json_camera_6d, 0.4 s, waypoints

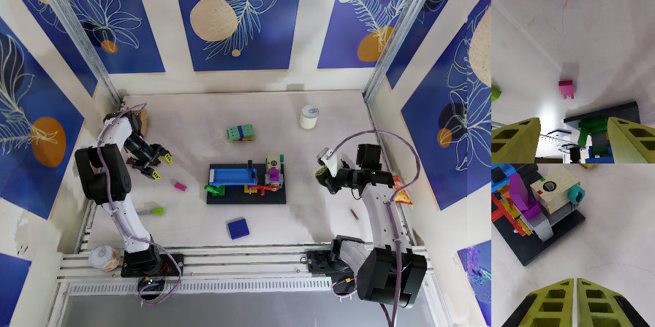R 246 38 905, -52 -6 85, 67 -65 36, 0. L -303 22 1000, 44 59 68, 46 -80 39, 55. Camera 949, -2 -51 -86
{"right": {"position": [0.246, 0.038, 0.905], "rotation": [-0.533, -0.758, -0.376, 0.668, -0.650, 0.363], "gripper": 0.000}, "left": {"position": [-0.303, 0.022, 1.000], "rotation": [-0.773, -0.136, 0.619, 0.455, -0.799, 0.392], "gripper": 0.055}}

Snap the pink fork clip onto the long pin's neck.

{"right": {"position": [0.246, 0.038, 0.905], "rotation": [-0.533, -0.758, -0.377, 0.668, -0.650, 0.363], "gripper": 0.000}, "left": {"position": [-0.291, 0.045, 1.018], "rotation": [-0.773, -0.065, 0.631, 0.423, -0.795, 0.436], "gripper": 0.056}}
